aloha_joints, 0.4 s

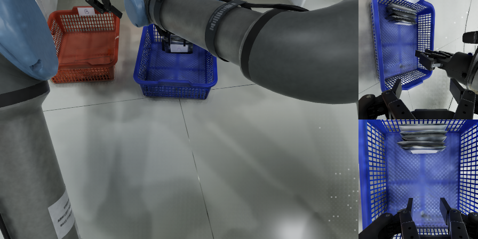R joints -57 -128 -68 -66 84 36, 733 -14 146, 17 -1 -99, -6 -100 0, 44. L joints -79 -123 -62 -98 47 18, 718 123 276, -4 -71 -71, -3 -70 71, 78. Camera 0 -3 703, 60 -2 -80, -1 -100 2
[-1.382, -2.142, -1.089, -1.716, 0.815, 0.319, 0.89, -0.992, -2.230, -1.190, -1.152, 1.473, 0.620, 0.51]

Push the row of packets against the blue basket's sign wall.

done
